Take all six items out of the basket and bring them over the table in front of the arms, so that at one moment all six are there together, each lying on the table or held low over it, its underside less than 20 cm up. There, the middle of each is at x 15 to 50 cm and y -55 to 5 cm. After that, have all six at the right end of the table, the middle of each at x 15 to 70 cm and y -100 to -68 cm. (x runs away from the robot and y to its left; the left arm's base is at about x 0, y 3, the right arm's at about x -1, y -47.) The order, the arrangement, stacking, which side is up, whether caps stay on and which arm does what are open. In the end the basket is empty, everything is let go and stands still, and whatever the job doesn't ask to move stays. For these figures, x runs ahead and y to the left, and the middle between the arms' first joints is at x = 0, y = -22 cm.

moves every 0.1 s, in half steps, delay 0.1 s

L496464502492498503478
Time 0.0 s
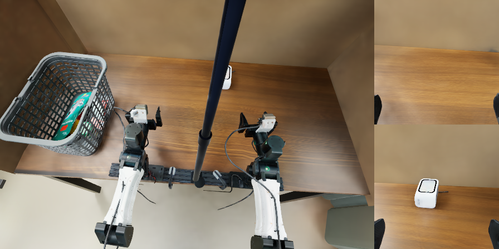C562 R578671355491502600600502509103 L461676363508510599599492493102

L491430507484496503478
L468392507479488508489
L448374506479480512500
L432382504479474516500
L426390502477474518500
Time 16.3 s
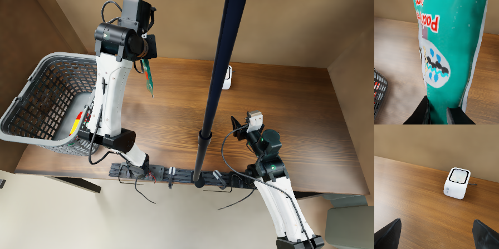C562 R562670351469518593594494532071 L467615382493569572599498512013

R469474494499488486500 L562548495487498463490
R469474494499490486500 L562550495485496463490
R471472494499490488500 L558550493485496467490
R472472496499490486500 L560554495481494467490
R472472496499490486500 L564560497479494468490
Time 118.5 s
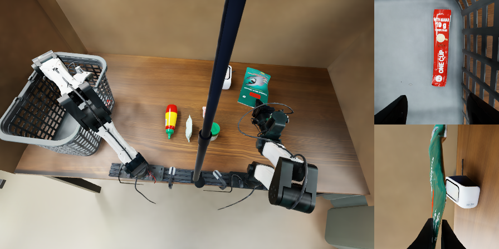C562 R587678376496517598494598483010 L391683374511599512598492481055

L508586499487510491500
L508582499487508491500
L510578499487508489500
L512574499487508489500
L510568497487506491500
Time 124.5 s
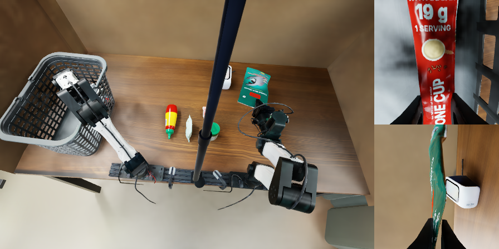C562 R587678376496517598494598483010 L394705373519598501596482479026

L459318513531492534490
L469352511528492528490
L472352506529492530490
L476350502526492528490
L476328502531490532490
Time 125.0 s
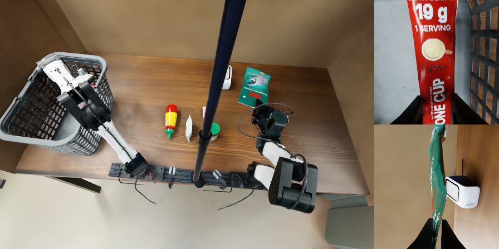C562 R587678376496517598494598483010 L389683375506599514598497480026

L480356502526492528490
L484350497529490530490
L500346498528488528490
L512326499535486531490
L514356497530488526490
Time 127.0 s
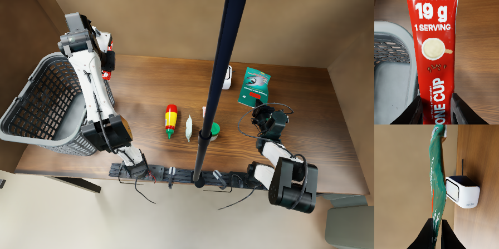C562 R587678376496517598494598483010 L427637385490582556599512499026

L570494494511498487490
L582502495509500485490
L562494495509498487490
L560500493507498487490
L564506493507500487490
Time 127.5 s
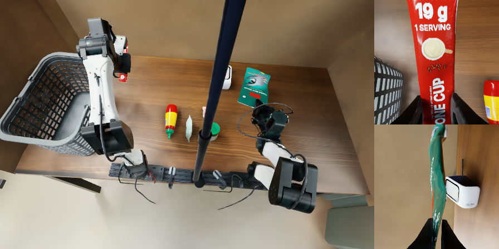C562 R587678376496517598494598483010 L441641387499582557600503497026

L576516494505502486490
L555506491505500490490
L553508492501498490490
L558514493501500490490
L568524495499502488490
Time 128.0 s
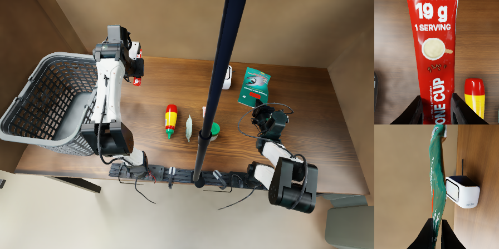C562 R587678376496517598494598483010 L456650388508584553600495493026

L550516492499500490490
L546518494497498492490
L550528498495500492490
L560542499491500491490
L544536498493500493490
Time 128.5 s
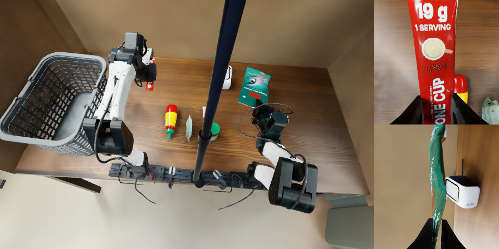C562 R587678376496517598494598483010 L467658388515587547599488490026

L544538498492498495490
L548540500492500495490
L558552501488500495490
L540542499490498497490
L540540499490498499490
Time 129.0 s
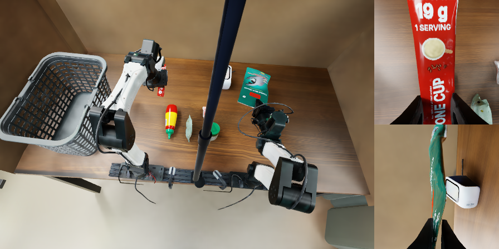C562 R587678376496517598494598483010 L477668388518590539598485490026

L544542500490498499490
L552554500488500499490
L538544499490498499490
L538542499490498501490
L544542502490498501490
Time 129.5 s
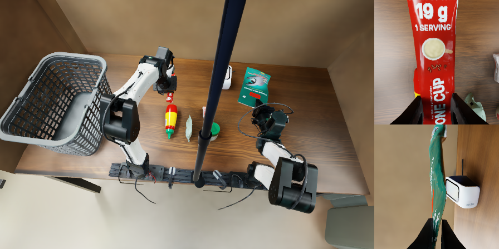C562 R587678376496517598494598483010 L486680388519594529598483490026

L552554502488500501490
L540540503492498501490
L541536505494496502490
L545538504492496503490
L555550506490496503490
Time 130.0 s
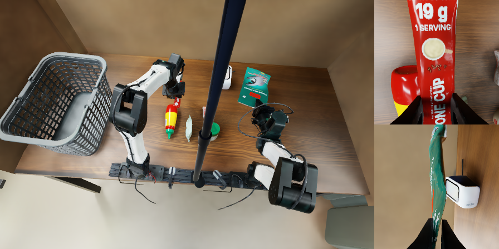C562 R587678376496517598494598483010 L495692387517597518598484491026

L543530513494496502490
L544524521500496500490
L548524524502496500490
L552534522498496502490
L543528517
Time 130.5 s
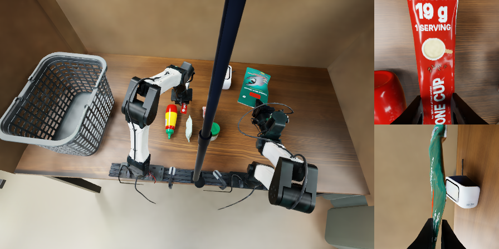C562 R587678376496517598494598483010 L503705386514599507599486493026

L530522520
L520514522508496497490
L512514519506498500490
L509518509
L509516509
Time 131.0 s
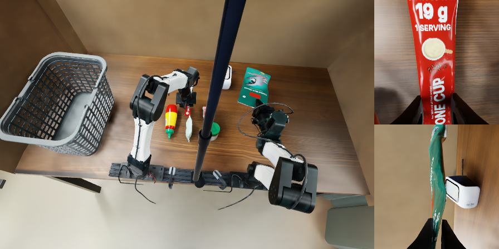C562 R587678376496517598494598483010 L508714388513599505599487494026

L506510505
L504512502
L504514500
L504516500
L504514498
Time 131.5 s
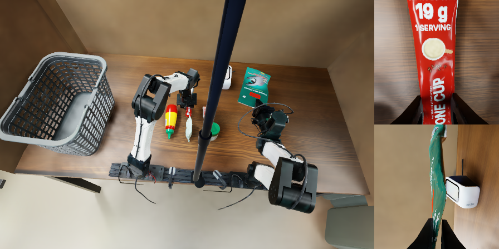C562 R587678376496517598494598483010 L509717389514599506599486494026

L502508498
hold
hold
hold
L502496500502500502521
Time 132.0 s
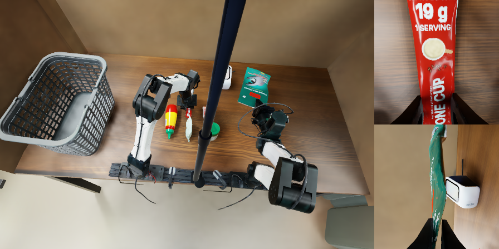C562 R587678376496517598494598483010 L509718388514599506599486494026

L502496500500500502521
R522504520500514500492 L502494502500500502518
R544508543500528500492 L500492504
R546510542498530502492 L500490506
R554502550500536502492 L499462510502498500500
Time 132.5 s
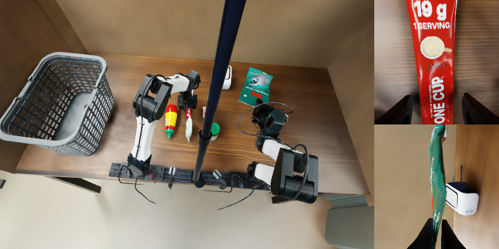C562 R591681380504519598493598481010 L509719388513599506599488494046

R563494555504540502492 L495432514
R563496557502538502492 L498416522508498495500
R562500551502538502492 L490398529517498491500
R560498551504538500492 L478384522521496486500
R561500555504538500492 L467372519525494486500
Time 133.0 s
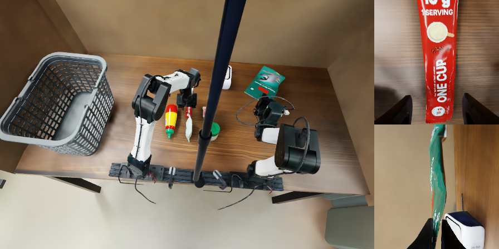C562 R601682390524519595490598483010 L507710387511599505599489495046

R547500540502532502492 L469396515519496488500
R549500540504532502492 L464412499515498491500
R554500546504534502492 L457422489513498491500
R561504553502536502492 L449408486517496489500
R547502538504530502492 L459416491517498491500
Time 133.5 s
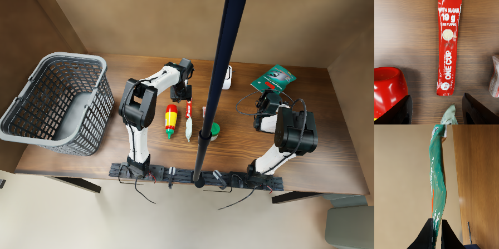C562 R610684399540519590488598485010 L501697387516598514599485499046

R549504538502530500492 L461416491517498491500
R554510544500532500492 L459420485515498491500
R561510555502536500492 L448412482515496491500
R549510538502530502492 L461422487515498491500
R551516536500530502492 L461424485517500491500
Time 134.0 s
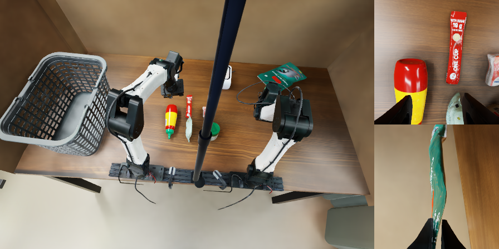C562 R619685409555517581487598488010 L492683386518595525598481502046

R558518541500534502492 L456426479515500493500
R564520553502536500492 L446418476515498493500
R553516536502530500492 L461428483515500493500
R555526532500532500492 L459428483516500495500
R561534535500534502492 L452426480516500497500
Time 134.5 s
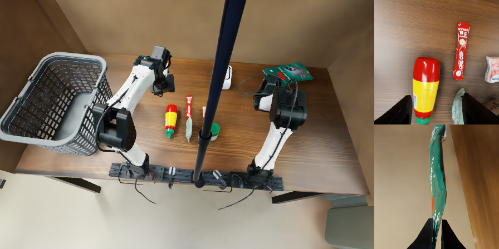C562 R628687420568517572486599491010 L482672383518593532598479505046

R570544544500538502492 L442416479518498499500
R556538528500532502492 L457420487520500496500
R552546520502530500492 L453420490520500500500
R552554520502528500492 L443424485518498505500
R554570526500530500492 L432420479519498507500
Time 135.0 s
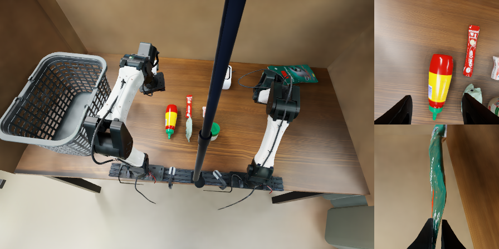C562 R637694429579516560484599494010 L472664378515592536598481509046

R545562514498526500492 L447426486521500506500
R537560507500522500492 L443432485517500509500
R532558503502520500492 L432440479511498513500
R531566506500518500492 L418440475511494517500
R526558500500516500492 L436442481513498515500
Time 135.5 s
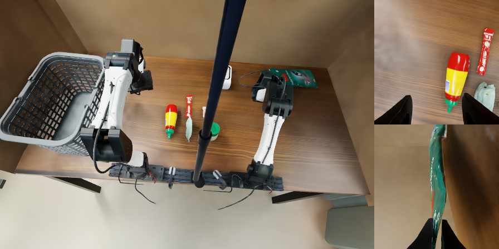C562 R643706434585516551484599495010 L459658374509592538598485514046

R520536494500512500492 L436440477513496515500
R515522491500510502492 L430440474511492515500
R513522489500508502492 L421438470511490517500
R513522491500508502492 L436442475511492517500
R513522491500508502492 L450442474513492515500
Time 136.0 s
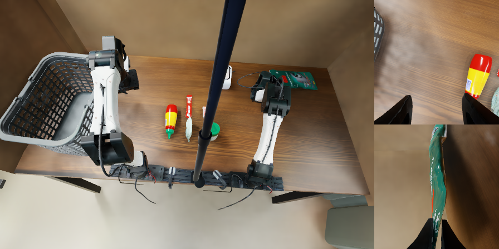C562 R644709435586515548485599496010 L446652370498592538597493522046

R513522491498508502492 L458446473513492511500
R511522489498506502492 L460446473513490509500
R507522489 L466448477513492509500
R505522490 L474452480513494509500
R503520492 L478456482511494509500
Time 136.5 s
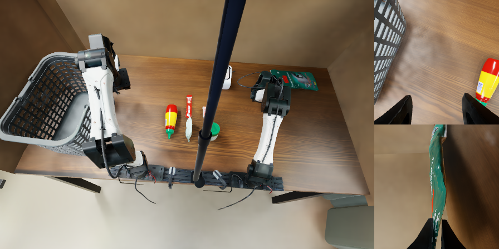C562 R645709435587515547485599497010 L438648367491592539596497529046

R503520492 L480456482511496507500
R503518492 L480458482511494507500
R503518492 L480458482511494507500
R503516492 L480460482511496507500
R503516492 L485460485511498507500
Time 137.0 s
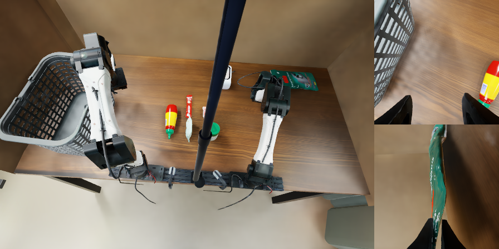C562 R645709435587515546485599497010 L435646365488591539594498533046

R503516492 L491464487510500505500
R502514494 L495466488510500505500
R502514494 L495468488510500505500
R502512494 L495468488510500505500
R500512496 L495468488510500505500
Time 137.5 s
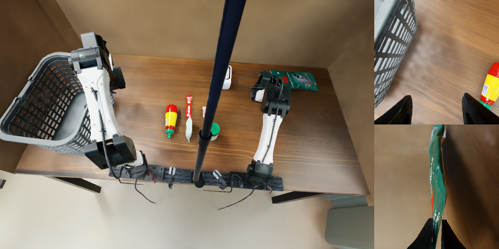C562 R645709435588515546484599498010 L434645365487591540594499534046

R500512496 L497474490508500503500
R502512496 L500486494
R502510496 L500496498
R502510496
R500510496
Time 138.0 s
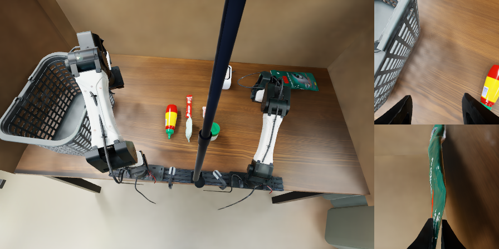C562 R645709434588515546484599498010 L434641363485589543594499534046

R500510496
R498512496495500508528
R496514494491500515528
R486506499491498519519
R472506502486494521500
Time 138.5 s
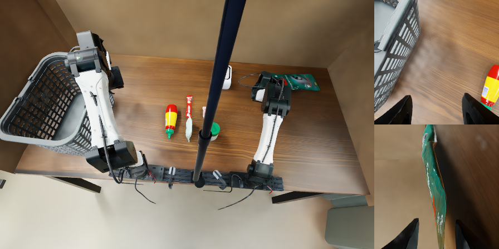C562 R646713432588523542477597495036 L434641363485589544594499534046

R442500503477488516500
R416492507473482510500
R394480509468476505500
R374470510462468505500
R389468517470468504500
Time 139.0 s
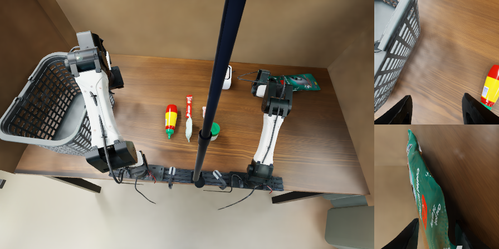C562 R641715428587537534469593478036 L434641363485589544594499534046

R393462513476462504500
R394456503476458506500
R398452502476458506500
R396446498478452506540
R395438492482448503540
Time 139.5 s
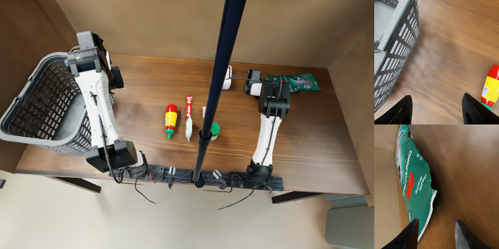C562 R626713422582545536471586457057 L434641363485589543594499534046

R396450484480446506540
R394460481476444504524
R392460477476442504513
R396464480478444504500
R396456478480444506500
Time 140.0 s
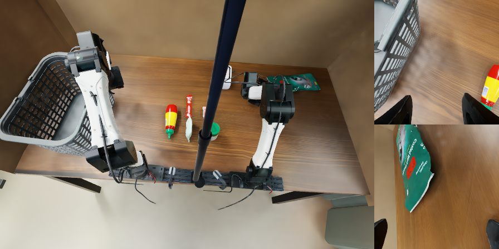C562 R613709413572553545480578440099 L434641363485589543594499534046

R394448475480444506500
R398442476484448505500
R400434480488448505500
R402424478492448505500
R408418481494450502500
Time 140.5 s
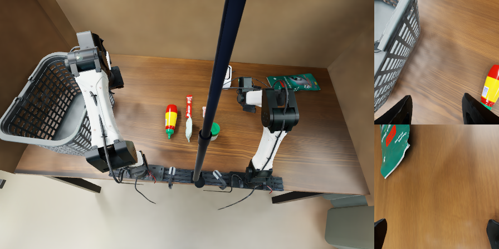C562 R601710402560565547490565424099 L434641363485589543594499534046

R406414482496450502500
R406418476494450502500
R412424475494452504500
R410424475494452504500
R409426471495452506500
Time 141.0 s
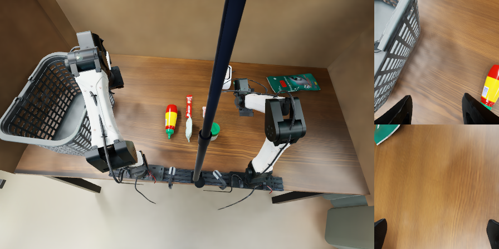C562 R588705391547574548506552415099 L434641363485589543594499534046

R414430473496454506500
R412428473496452506500
R409432465493448507500
R416434473497452508500
R416432475497450508500
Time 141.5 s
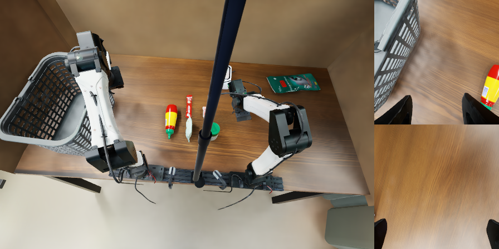C562 R578701381537582544520539410099 L434641363485589543594499534046

R411432467493448509500
R418434483499452510500
R415426489503450514500
R408422483499446514500
R401420472493440515500
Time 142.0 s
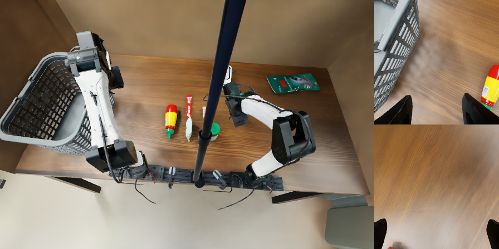C562 R568699369527590534539522411099 L434641363485589543594499534046

R398422476493438517500
R402426476493438519500
R402430474491436519500
R406434474490436521500
R408440475488436521500
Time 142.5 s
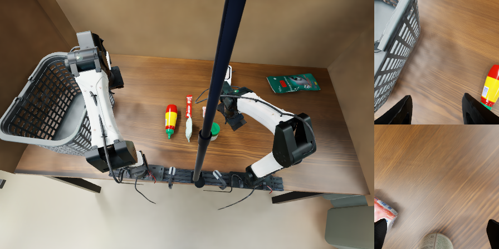C562 R557695360518596523559508420099 L434641363485589543594499534046

R410448473486436521500
R412456473484436519500
R413462471482438522500
R416464473482440522500
R426464482490450523500
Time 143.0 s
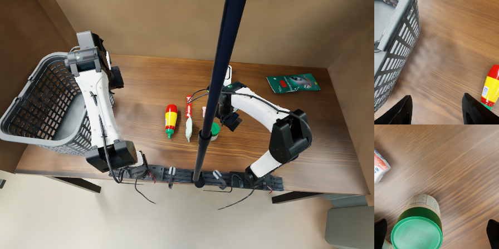C562 R548692353511599506578495437099 L434641363485589543594499534046

R435474491498458522500
R445482494502464522500
R450486496504468520500
R454486496503470518500
R455488494503472518500
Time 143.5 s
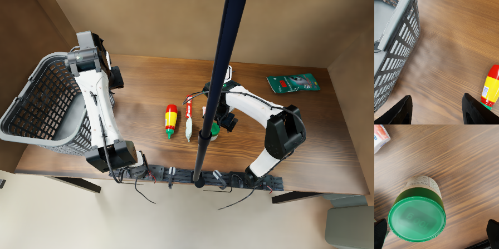C562 R544694350508600498585492448099 L434641363485589543594499534046

R457490495503474518500
R457492495503474518500
R459494493503474516500
R461492493503474516500
R463486495505476518500
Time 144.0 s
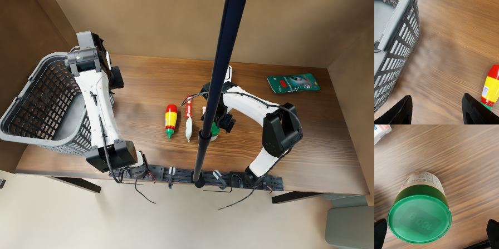C562 R542696349507600495587491452099 L434641363485589543594499534046

R466482497507478517500
R468480497507480517500
R468478497507480517500
R466478499507480517500
R474476498507482513500
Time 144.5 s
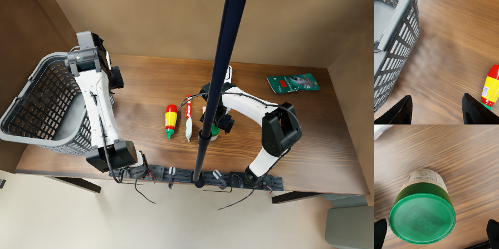C562 R540697348506600494589493455099 L434641363485589543594499534046

R482478499507488511500
R490482501507492507500
R496490502504496504500
hold
hold
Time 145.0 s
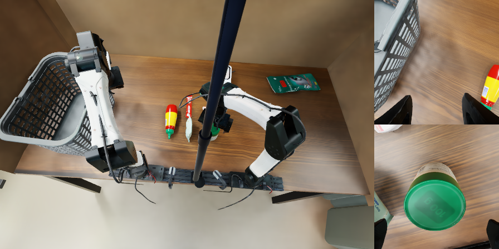C562 R538694348500600498592499461099 L434641363485589543594499534046

hold
R506528500
R512554499
R518572495
R516574495496502496500
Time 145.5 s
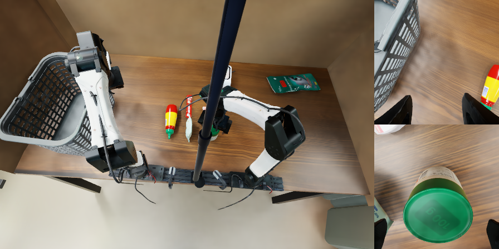C562 R537699349499600500592501462099 L434641363485589543594499534046

R514566497496502494500
R514564495493504493500
R514550497491504493500
R512536499491504493500
R508522503494504495460
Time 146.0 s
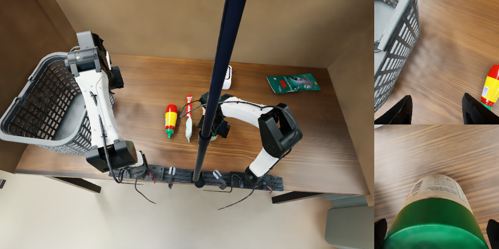C562 R538709348498600500593502462099 L434641363485589543594499534046

R506516505496504496460
R505510508496504496460
R505504510496504496460
R503500512496504496460
R501496514498504496460
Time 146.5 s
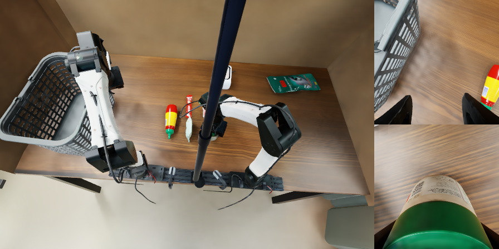C562 R538710348499600500593501462068 L434641363485589543594499534046

R502460522
R504424528500506498490
R531434534504510502490
R557458534508514503490
R582476519506516502490
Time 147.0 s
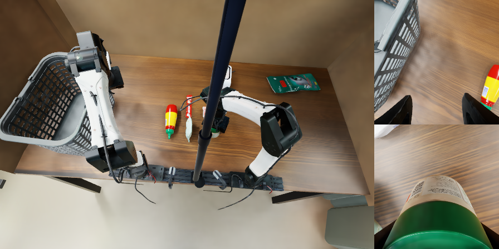C562 R540702351500600498591500459068 L434641363485589543594499534046

R565488505502510498490
R568496496500510498490
R576498494500514496490
R592498493500520498490
R568496495500514498490
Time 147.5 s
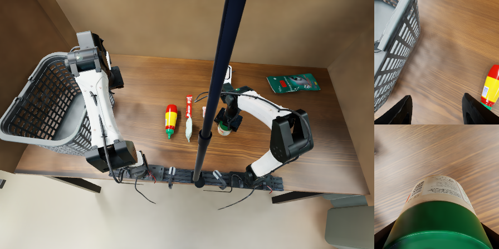C562 R556700352498600500585501448068 L434641363485589543594499534046

R568496493500514498490
R576496492498518498490
R591496489498524498490
R567496491498518498490
R565498487498518498490
